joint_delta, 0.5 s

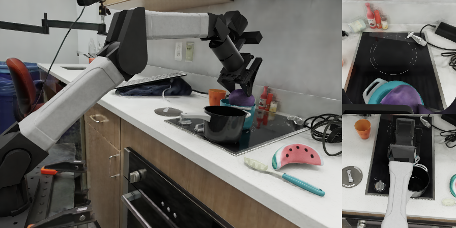R joints 16 140 146 -45 2 -1, 602 162 112, 77 17 -62, 25 -97 4, 59. Camera 135 -426 234, 35 89 -28, 93 -35 7

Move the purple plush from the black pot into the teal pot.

R499534503504483506496
